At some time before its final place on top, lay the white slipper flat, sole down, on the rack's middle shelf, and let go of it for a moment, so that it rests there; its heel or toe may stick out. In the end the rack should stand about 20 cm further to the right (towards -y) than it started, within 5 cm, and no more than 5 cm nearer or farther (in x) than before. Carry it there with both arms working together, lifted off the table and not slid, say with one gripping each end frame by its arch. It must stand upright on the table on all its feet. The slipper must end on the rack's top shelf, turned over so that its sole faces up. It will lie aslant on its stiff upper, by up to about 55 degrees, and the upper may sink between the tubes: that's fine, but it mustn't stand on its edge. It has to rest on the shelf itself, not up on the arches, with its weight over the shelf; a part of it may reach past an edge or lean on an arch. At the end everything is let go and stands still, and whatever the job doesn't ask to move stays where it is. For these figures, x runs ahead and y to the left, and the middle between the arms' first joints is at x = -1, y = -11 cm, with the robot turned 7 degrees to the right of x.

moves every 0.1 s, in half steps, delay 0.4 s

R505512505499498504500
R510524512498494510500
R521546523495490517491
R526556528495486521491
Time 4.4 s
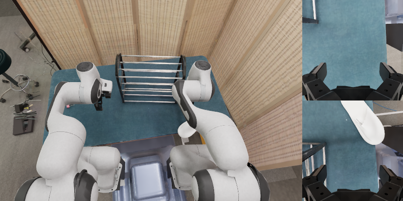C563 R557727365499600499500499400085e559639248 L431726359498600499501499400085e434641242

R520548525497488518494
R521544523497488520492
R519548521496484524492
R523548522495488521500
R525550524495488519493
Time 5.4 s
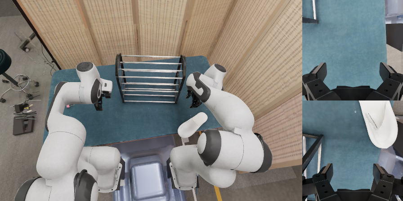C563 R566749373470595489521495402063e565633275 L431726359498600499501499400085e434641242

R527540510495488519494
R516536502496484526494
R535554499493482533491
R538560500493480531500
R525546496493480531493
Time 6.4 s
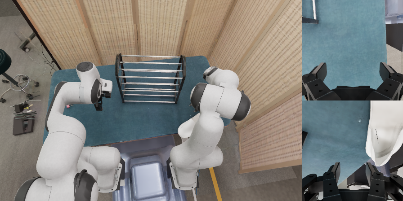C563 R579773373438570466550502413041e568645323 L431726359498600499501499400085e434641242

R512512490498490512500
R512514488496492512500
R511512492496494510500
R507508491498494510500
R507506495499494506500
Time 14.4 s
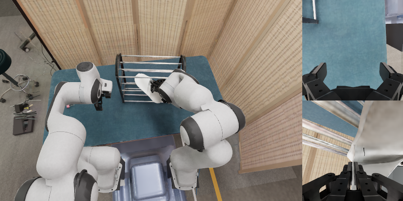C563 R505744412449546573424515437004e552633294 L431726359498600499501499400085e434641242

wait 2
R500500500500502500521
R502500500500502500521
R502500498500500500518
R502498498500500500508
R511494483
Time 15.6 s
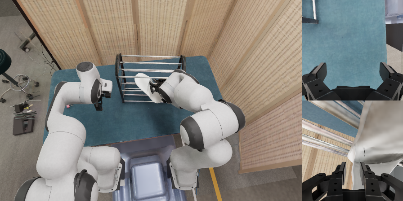C563 R506744411450546573423515438024e552633293 L431726359498600499501499400085e434641242

R516502474478496527500
R523504471473496530500
R525502468473496530500
R519502467473496530505
R519502469473496530505
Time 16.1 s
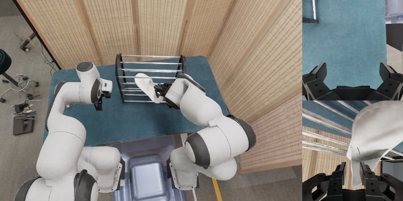C563 R514741400445547569422502437024e556632279 L431726359498600499501499400085e434641242

R523502471475496531505
R525500469475496531500
R525502469473496530500
R523502469473496528500
R518504473473496528500
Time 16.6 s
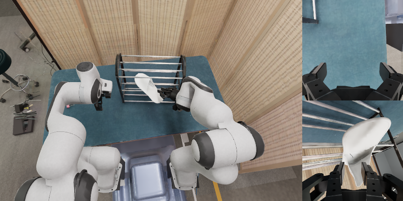C563 R519742393431545556428465440029e560632277 L431726359498600499501499400085e434641242

R520506473473496530500
R520508477475496531500
R519510481475496531500
R515512484473496528506
R512514486473496528506
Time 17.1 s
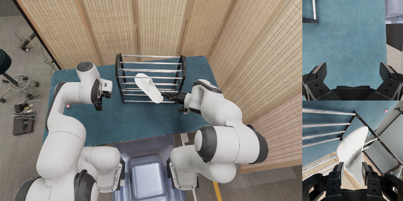C563 R525743386418537545443434451031e563632279 L431726359498600499501499400085e434641242

R510514487475498531500
R510518487475498531500
R507522491475496529500
R507520497476496527500
R504512499485498518500
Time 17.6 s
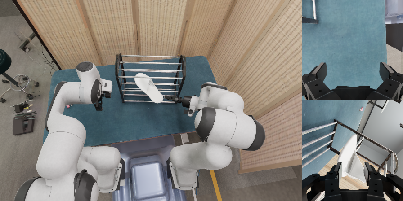C563 R529746381409523535466412469037e565634293 L431726359498600499501499400085e434641242

R502510498490498513500
R500506498488498512500
R500514498487498516500
R502516500490498515500
R502510500490500513500
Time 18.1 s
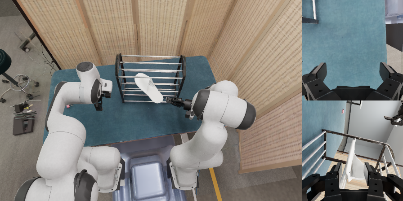C563 R530751379405508531487402486037e566639312 L431726359498600499501499400085e434641242

R500508502490500511500
R500504502495500505500
hold
hold
hold
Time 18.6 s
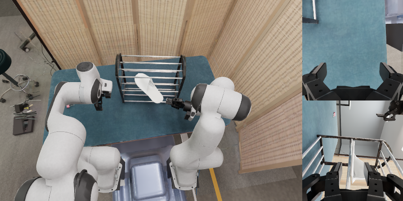C563 R530753379404500529499400496037e567643322 L431726359498600499501499400085e434641242

hold
hold
hold
hold
hold
R487500504
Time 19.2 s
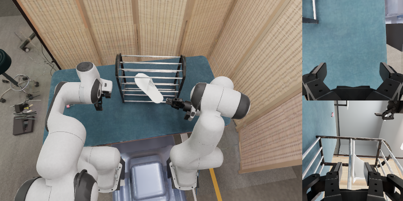C563 R531754379404499529500400498037e567644323 L431726359498600499501499400085e434641242

R474500508
R451500515500500500492
R447500516500500500492
R462500512500502500495
R476500510
R480500509
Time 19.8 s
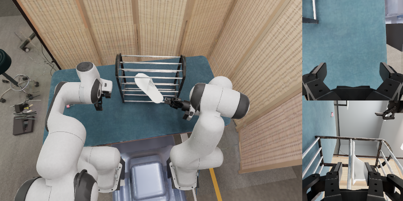C563 R527754380404499529500400498035e566644323 L431726359498600499501499400085e434641242

R481500505
R490502502500500500472
R502500500500500500472
R504500501500500500476
R500500500500500500486
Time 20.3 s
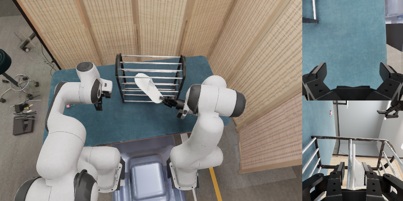C563 R518754383405499530500400498028e563643323 L431726359498600499501499400085e434641242

R500494498500500500495
R501490496
R500478490
R500472486
R500476488
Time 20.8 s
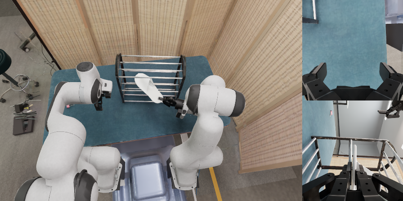C563 R517754383405499530500400498005e562643322 L431726359498600499501499400085e434641242

R501486492
R501496496
hold
hold
hold
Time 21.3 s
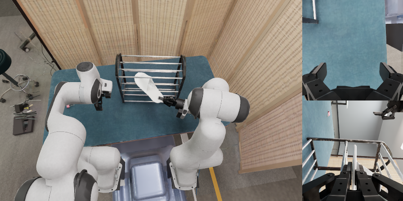C563 R517749381405499530500400498005e563640316 L431726359498600499501499400085e434641242

hold
R501500482502496498496
R500500464507492497496
R501500441511488496496
R501498431511486496496
R501498427511486494496
R501498456509492497496
R501494456511492494496
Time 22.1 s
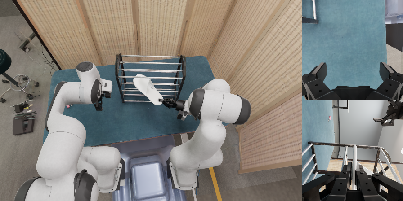C563 R517749375403500526499400495005e563639314 L431726359498600499501499400085e434641242

R499492443517486493496
R499488431518486491496
R502476450524490490496
R502468462531490485496
R500454486535492483496
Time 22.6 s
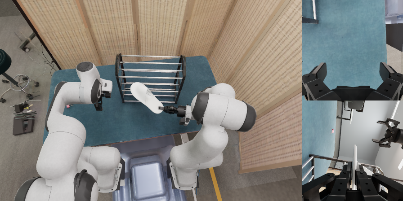C563 R517748360401503515495402484005e565636306 L431726359498600499501499400085e434641242

R502452500535496485496
R500454510535496485496
R500454510535496485496
R500452510535498485496
R501452508535498485496
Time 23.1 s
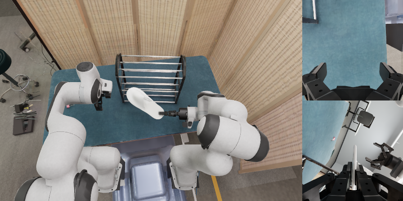C563 R517740351401512508486411457005e565633281 L431726359498600499501499400085e434641242

R500454510535498485496
R500452512535498485496
R500454512535498485496
R500454510535496485496
R502452512535496485496
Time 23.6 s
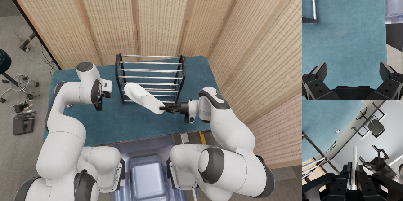C563 R517727354403523511477432430005e564637256 L431726359498600499501499400085e434641242

R502452512535496485496
R500452512535498485496e477528456
R500452512535498485496e476528460
R501454516535498485496
R499454518535498485496
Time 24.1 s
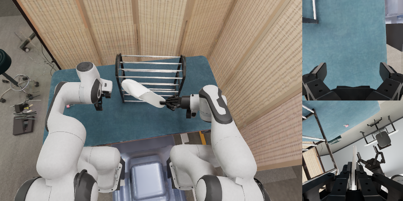C563 R517714357406531517472463412005e561644239 L431726359498600499501499400085e434641242

R497460520535496485496
R497460522535496485496
R498462526534496487496
R498464528536498487496
R498466528536498487496
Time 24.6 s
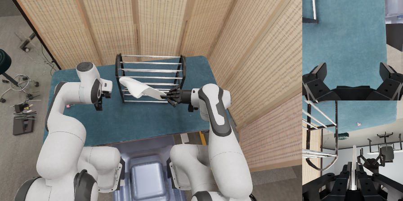C563 R518702361411537525472498404005e558651230 L431726359498600499501499400085e434641242

R497468530535498485496
R497472534535496485496
R498474536534496487496
R498480540534496487496
R497480542535498485496e497482522
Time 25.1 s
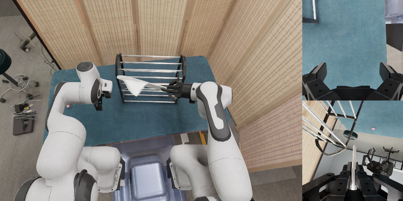C563 R518693367415538536477533409005e559653227 L431726359498600499501499400085e434641242

R495482546535498485496e496480526
R497484546536496487496
R500488551536496487496
R498490552534496487496
R496490552535498485496
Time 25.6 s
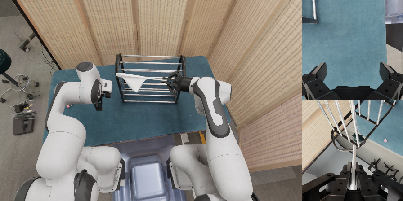C563 R518686377419537545486564424005e560651230 L431726359498600499501499400085e434641242

R496490552536498487496
R496490552536498487496
R498492554536496487496
R497490556535496485496
R498490554534496487496
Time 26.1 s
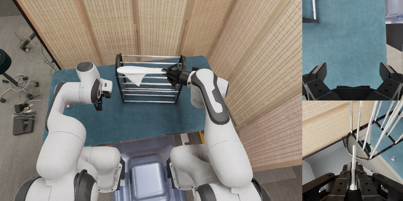C563 R518683389422531554499586449005e561645239 L431726359498600499501499400085e434641242

R498490552536496487496
R498490552536498487496
R498492554536498487496
R496490554537496485496
R498506550534496487496
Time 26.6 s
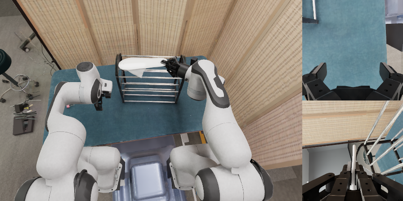C563 R518680402423522560512597480005e562639251 L431726359498600499501499400085e434641242

R499520544534496487496
R498536526526498492496
R498538510515500496496
R500534500509500497496
R500526500508500499496
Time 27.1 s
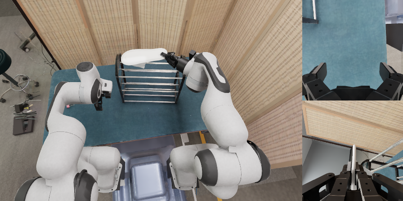C563 R518680414424512563526596513005e561634263 L431726359498600499501499400085e434641242

R499522504506498499496
R499516504
R499512504
R500512502
R500518502
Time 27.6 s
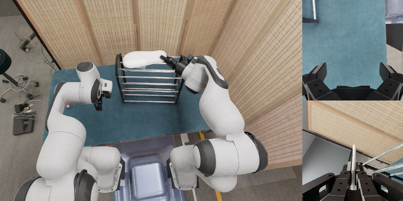C563 R518688416424507564529592524005e561633269 L431726359498600499501499400085e434641242

R500518502
R500516502
R498510502
R498508502
R498506502
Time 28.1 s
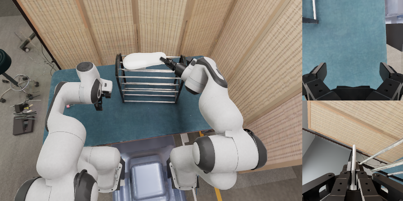C563 R518692416423507564529592525005e561633272 L431726359498600499501499400085e434641242

R498506502
R498506502
R498506500
R498504500
hold
hold
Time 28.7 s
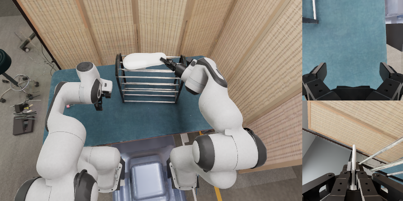C563 R518693417423507564529592525004e560633273 L431726359498600499501499400085e434641242

R500500498500500498524
R500500498502500500524
R502498498500500500521 L501494506500506500500
R504494501502502502511 L504486513502512502500
R512492486 L508470528504522503495
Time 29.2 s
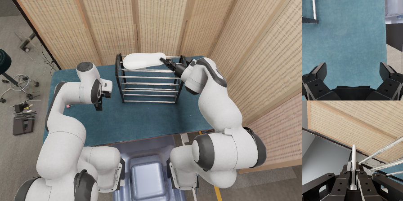C563 R518693417423507564530592526006e560633273 L431726359498600499501499400085e434641242

R520492473 L510460538503530505495
R539488458497500493500 L509454544505534505493
R552482453494498487500 L507454544503536505500
R535486469495500491500 L504474525502520502500
R528484490493500483500 L506474525501520504500
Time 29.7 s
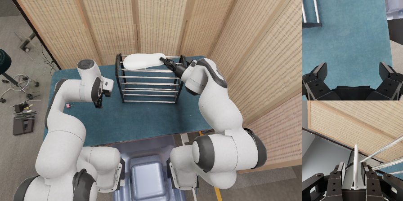C563 R519693415424507564530592526028e560633271 L432722363497600502489501401082e433640244

R530490505487498470500 L509466534505532505500
R547468511484500463506 L513448547507536505493
R548466505485500465506 L509452546503536505493
R542484503483500465507 L509456544503536507491
R540482504483500465500 L511454544505536505500
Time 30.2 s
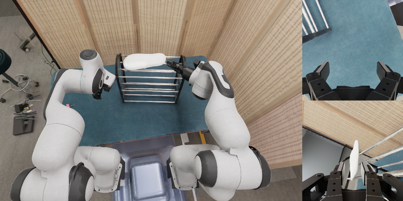C563 R528690408425520563541589521028e561635260 L434713372494600507462504407077e431638249

R540482506483500465500 L509452544505536505492
R536488506483498465500 L507454544503536505500
R533496509483498465504 L511460548503536507494
R530498513483500465500 L513462547505536505500
R526504512484500463505 L515468549505536505494
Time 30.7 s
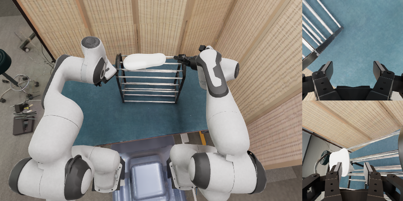C563 R540683410437551559568573510037e556636258 L437700384493599515433506426065e429636255

R522508512484500463500 L514476551505536505500
R518514513483500465500 L520486556505536505500
R518516515483500465500 L523492558505536505500
R516520515485502465500 L524498556505536505500
R514516514487502470500 L522504552503532505500
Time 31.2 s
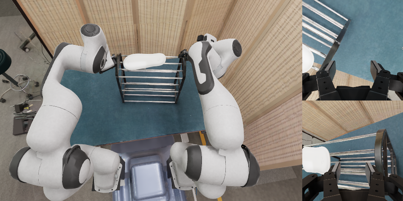C563 R548683412458576549588547503043e552635263 L441690396494597522412506453056e428634263

R509512509491500480500 L516506537502520502500
R509508507492500485506 L511504530502516500500
R509508505492500485506 L512500526504516501500
R503510507492500485500 L512504524502514500500
R503506509494500489500 L511506522502512502500
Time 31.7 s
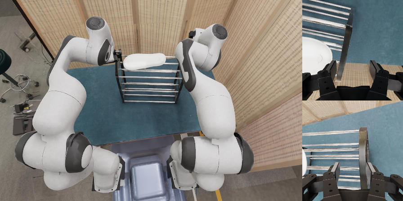C563 R551687415483591538598520498043e549633271 L446689409497596528402502482054e428633273

R507506505495500491500 L509502518500510500500
R506502503497500493500 L504502513500508500500
R501502504497500493500 L504502513500508500500
R503504505497500491500 L508502513502508500500
R505506505495500491500 L510502516502508500500
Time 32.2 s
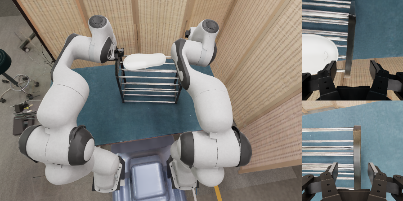C563 R553690416494594533600507498049e549633275 L449690415500595530400501495054e429632278

R504504503497502495500 L504502511
L501502506
hold
hold
hold
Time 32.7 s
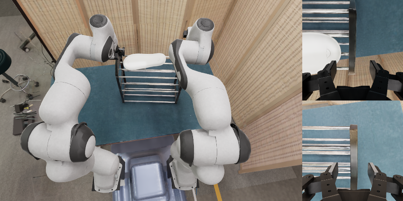C563 R554691416500595531600501498049e549633277 L450690418501595531400500502054e430632280

R501512506 L501512504500500500492
R501522508 L501522508500500500492
R501542516500500498489 L501542516500500500486
R503552519502500498489 L503552519500500500492
R500536512502500500493 L502536512500500500494
R503522509 L501522508
R501514506 L499514506
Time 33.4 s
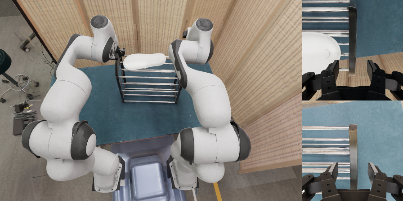C563 R554694418500595530600501497047e549633279 L451694420501595531400500502045e430632282

R499516504500500500462 L501514504500500500462
R499512504500500500462 L501510504500500500462
R500500500500500500466 L500498500500500498466
R500498500500500500476 L500498500500500498474
R500502500500500500485 L500500500500500500483
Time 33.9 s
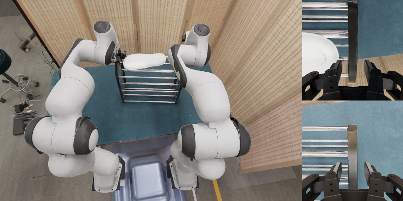C563 R554702420500595530600500497036e550633281 L451702422501595531400500502036e431632285

R500502500500500500485 L500502500500500500486
R500494500500500500485 L500494500500500500486
R500486500 L500486500500500500487
R500466500 L500466500
R500450500 L500450500
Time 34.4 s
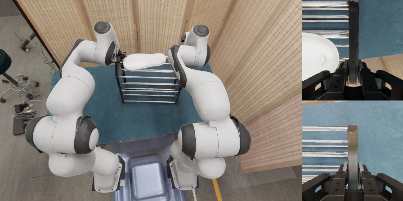C563 R554702421500595530600500498015e550633282 L451702423501595531400501503014e431632286

R500456498 L500456500
R500474498 L500474498
R502492500 L500490500
R502494500 L502494502
R502494500 L502494502
R502496500 L500496502
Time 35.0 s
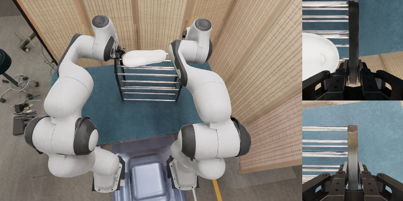C563 R554695421500595530600500498015e550633281 L451694423501595531400500503014e431632285

R502496500 L500496502
R502496500 L500496502
hold
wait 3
R510500502 L510500502
R522500503 L520500503
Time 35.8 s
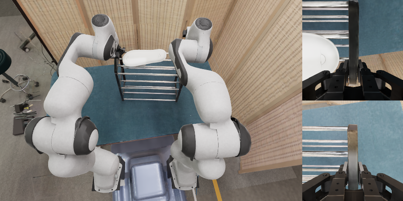C563 R554694421500595530600500498015e550633282 L451694423501595531400501503014e431632285

R547500507 L547500507
R565500512 L565500510
R549500512 L547500509
R543500511 L543500509
R547500509 L547498507
R567500510 L566498508
R571502513 L569500511
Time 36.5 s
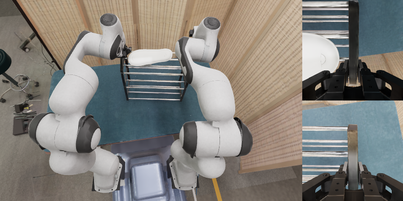C563 R565694422501595530600500497015e552632283 L461694424502595531400501503014e433633288

R560502515 L559498511
R559500513 L557498511
R565500512 L565498510
R565500512 L565498512
R561500514 L559498511
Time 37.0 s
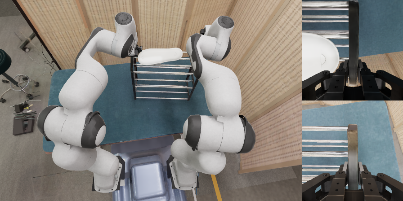C563 R579694424501595530600500497015e555632287 L476694426502595530400501503014e437634293

R555506511 L555504511
R545510511 L543508509
R537510510 L537508508
R521504507 L521502505
R508512503 L508510503
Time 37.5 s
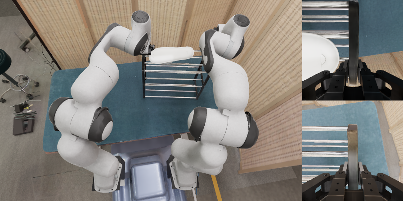C563 R596694427501595530600500497015e559633293 L493694429502595530400501503014e442635300

R502520502 L500516500
R504524503 L504522501
R505518505 L504518503
R504510503 L502510502
R500512502 L500510500
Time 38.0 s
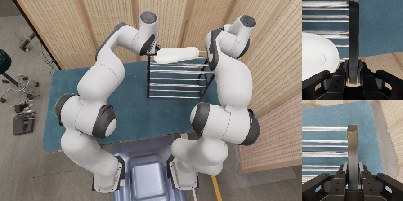C563 R603697428501595530600500497015e562633296 L500696430502595530400501503014e445637304

R500514502 L500514500
R500516502 L500516500
R499512504 L498512502
R497506504 L498504502
R498502502
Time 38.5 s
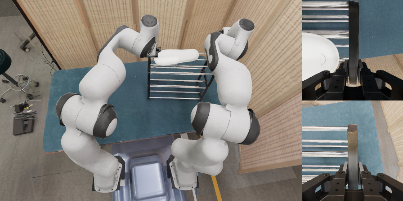C563 R604701428501595530600500497015e562634296 L501700430502595530400501503014e445637304

hold
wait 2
R500502502502500500527 L498500500502498500529
R500500500500500500527 L500500498502498500529
R500500500500500500527 L498500498500500500528
R496500499500500500517 L503502494498504502520
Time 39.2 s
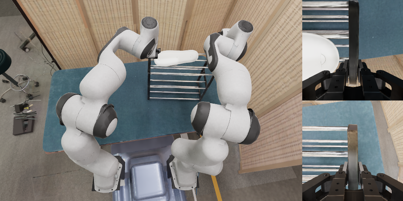C563 R604702428501595530600500497015e562634297 L501702430502595530400501503014e445637304

R497486495500500500514 L503488492498502500518
R499472492500500500506 L504472490500500500510
R499440480500500500520 L499440478500500500520
R500420474500500500515 L499420469500500500515
R500430476500500502518 L500430474498500500519
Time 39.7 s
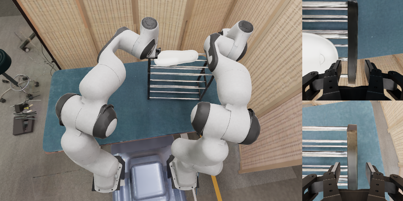C563 R604702428501595530600500497043e562634296 L500702430501595531400500502042e445637303

R499456484498498502509 L502456484498500500511
R500490498498498500506 L503490496498502502505
L502500500
hold
hold
